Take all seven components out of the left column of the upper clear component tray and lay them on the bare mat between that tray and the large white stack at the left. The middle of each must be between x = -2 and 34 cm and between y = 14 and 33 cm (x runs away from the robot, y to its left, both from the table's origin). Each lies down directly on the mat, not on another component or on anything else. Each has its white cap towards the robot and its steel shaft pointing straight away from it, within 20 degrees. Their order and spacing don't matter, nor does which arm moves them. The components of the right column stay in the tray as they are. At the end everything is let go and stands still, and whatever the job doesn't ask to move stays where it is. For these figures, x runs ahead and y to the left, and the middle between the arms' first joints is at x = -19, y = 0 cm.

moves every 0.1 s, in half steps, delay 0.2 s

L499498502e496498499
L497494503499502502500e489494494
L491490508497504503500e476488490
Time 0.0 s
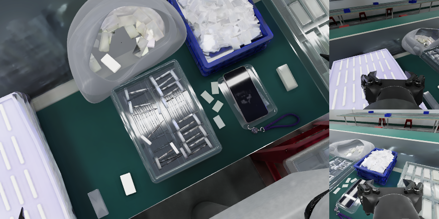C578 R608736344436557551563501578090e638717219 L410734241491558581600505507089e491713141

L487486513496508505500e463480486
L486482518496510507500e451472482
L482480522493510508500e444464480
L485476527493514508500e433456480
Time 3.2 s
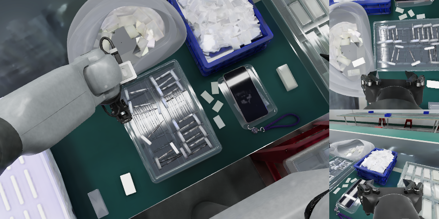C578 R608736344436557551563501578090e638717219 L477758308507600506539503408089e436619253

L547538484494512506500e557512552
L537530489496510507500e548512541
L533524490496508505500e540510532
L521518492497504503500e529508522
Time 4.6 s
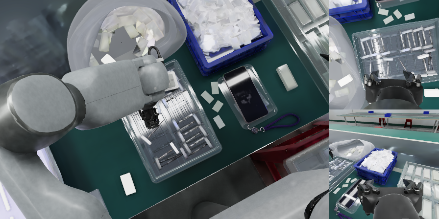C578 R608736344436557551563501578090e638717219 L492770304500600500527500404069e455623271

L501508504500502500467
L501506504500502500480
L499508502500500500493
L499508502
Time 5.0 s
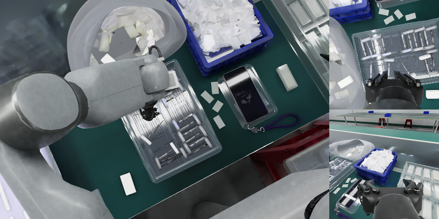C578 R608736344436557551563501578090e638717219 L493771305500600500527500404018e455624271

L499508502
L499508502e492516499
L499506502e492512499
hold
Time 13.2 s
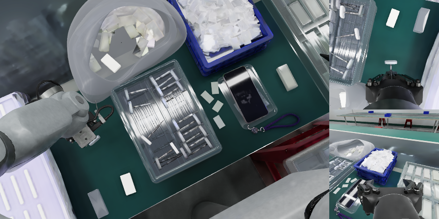C578 R608736344436557551563501578090e638717219 L448776289500600500423500436004e435620253

L482516490500520500496
L481514494499516502496
L487510494500510500496
L490510499500508500496e492510498
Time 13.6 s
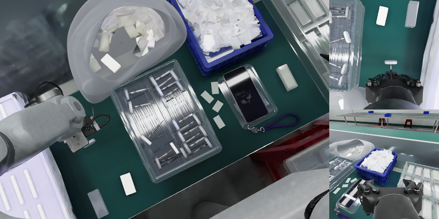C578 R608736344436557551563501578090e638717219 L445779288499600500415500448004e435622254

L489512496500510500496
L492512498500508500496
L492512498
L494512498
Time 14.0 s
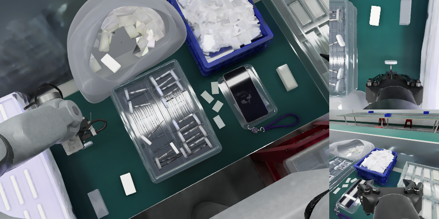C578 R608736344436557551563501578090e638717219 L444781288500600500411500454004e434624253

L496510499
L496508501
L496510501
L497508501
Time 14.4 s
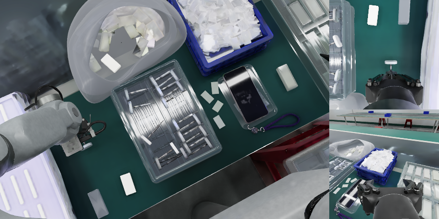C578 R608736344436557551563501578090e638717219 L443783287500600500411500455004e434625254

L497508501
L497508503
L497510503
L499510504
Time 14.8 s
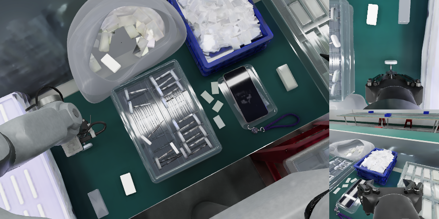C578 R608736344436557551563501578090e638717219 L443785287500600500411500455004e434627254

L499510504
L499508504
L499508504
L499510504
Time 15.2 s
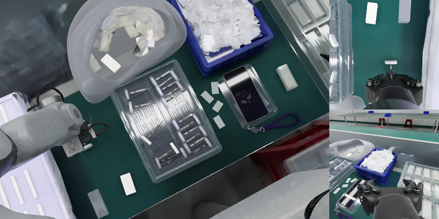C578 R608736344436557551563501578090e638717219 L443787287500600500411500455004e434628255

L499506504
hold
L499500504
hold
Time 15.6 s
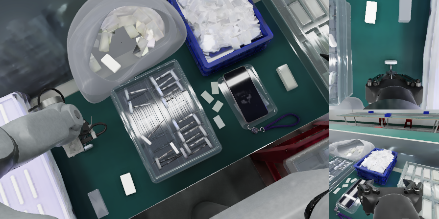C578 R608736344436557551563501578090e638717219 L443788287500600500411500455004e434630256

hold
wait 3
L500500500500502500514
L500498500500502500510
L500482500500504500508
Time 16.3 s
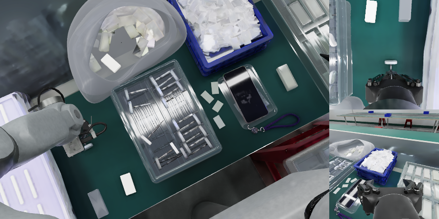C578 R608736344436557551563501578090e638717219 L443788287499600500411500455005e434629255

L500466500500510500500
L516452501500514500500
L532448498498518499500
L559448498498520499500
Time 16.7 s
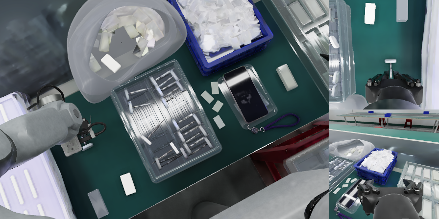C578 R608736344436557551563501578090e638717219 L443784288499600501409500459014e435626255

L573450501500520500500
L582450499500520500500
L580450501500520500500e512468495
L575454501501520498500e505476491
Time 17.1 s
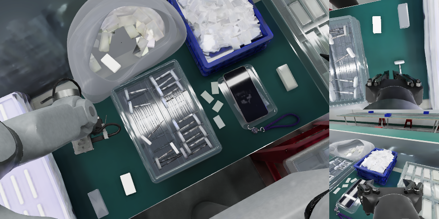C578 R608736344436557551563501578090e638717219 L455774288499600500404499472014e439617255

L571458500499518497500
L557464500498520499500
L548470501500520500500e498492493
L534480498500518500500e487504489
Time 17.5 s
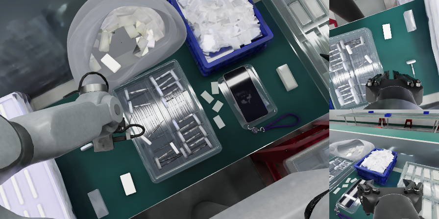C578 R608736344436557551563501578090e638717219 L469765289499600500401499485014e442611255

L534488498501516498500
L524494497500512500500
L522502497498512499500
L523508499498516499500e487526502
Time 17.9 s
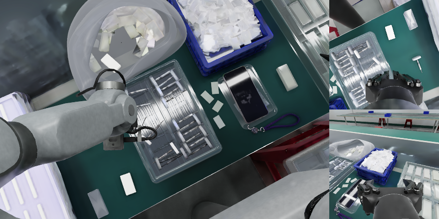C578 R608736344436557551563501578090e638717219 L476761289500600501400500497014e442611255

L521508499500512500500e478530497
L521512499500510500500
L523516499500514500500
L520514498498512499500e492526506
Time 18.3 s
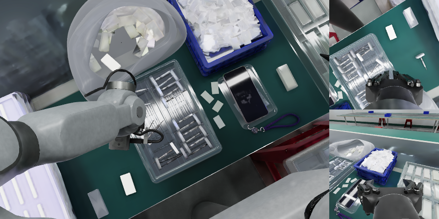C578 R608736344436557551563501578090e638717219 L480763290499600500400499506014e441614256

L519514500498512499500e487530502
L521516500501514498500
L519514500500512500500
L517512499500514500500
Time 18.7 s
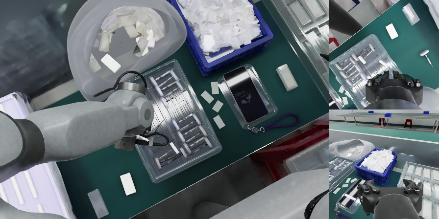C578 R608736344436557551563501578090e638717219 L484766290499600500401499516014e440619258

L516514501500518500500e492528504
L518514497498518499500e489532503
L518514497500516500500
L513508500500510500500
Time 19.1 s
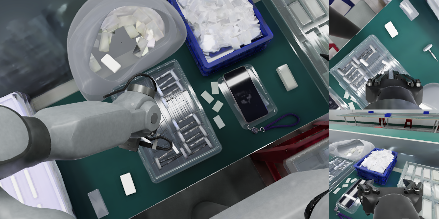C578 R608736344436557551563501578090e638717219 L488768290499600500404499527014e441623260

L511508497498512499500
L510508501500514500500
L509508499500512500500e496518501
L509508499500512500500e494518500
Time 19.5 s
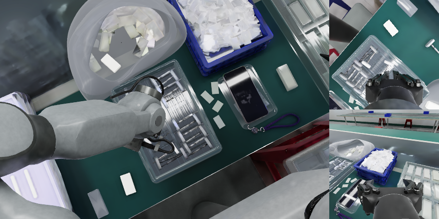C578 R608736344436557551563501578090e638717219 L491770290500600500407500536014e441626261

L508508501500514500500
L509506499498512499500
L507506498500512500500
L506506500500514500500
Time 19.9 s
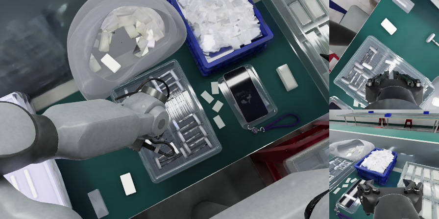C578 R608736344436557551563501578090e638717219 L493772290500600500410500544014e441628262

L506506496497512501500
L503506499499512502500
L503506499500516500500
L503508497498518499500
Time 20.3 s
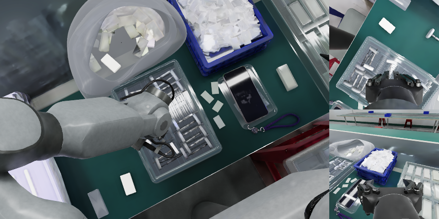C578 R608736344436557551563501578090e638717219 L494773290500600500415500552014e443629264

L503508497499518502500
L501506498499510502500
L499506496498508499500
L499508497500510500500
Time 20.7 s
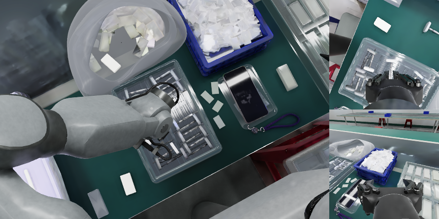C578 R608736344436557551563501578090e638717219 L496774290500600501421500562014e444629265

L497510497499508502500
L499512496
L498508499
L498504499
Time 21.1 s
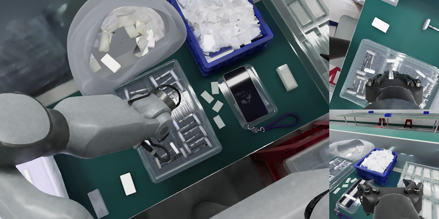C578 R608736344436557551563501578090e638717219 L496776290500600500425500566014e445630266

hold
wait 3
L496504499
L496506501
L497504501
